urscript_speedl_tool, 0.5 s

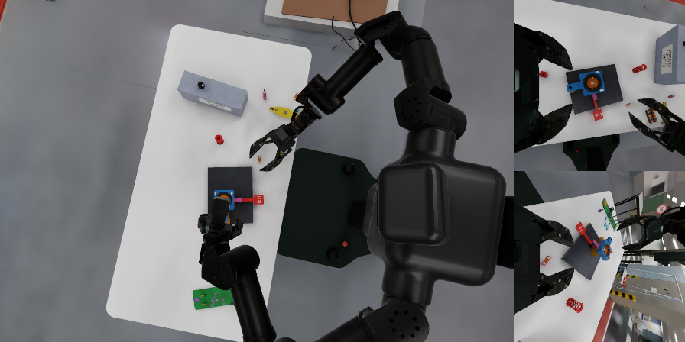R 4 1113 147, -68 48 -55, -63 1 78, 56. L -109 1067 -47, 3 95 30, 98 3 -19, 84. Camera 1193, 1 99 11, 100 -1 0

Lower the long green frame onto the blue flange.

speedl(in_tool([0.006, 0.017, -0.004, -0.15, -0.02, -0.40]), a=5) # right
rq_move(105) # right
speedl(in_tool([-0.113, 0.027, -0.012, -0.08, -0.09, 0.43]), a=5) # left
rq_move(26) # left
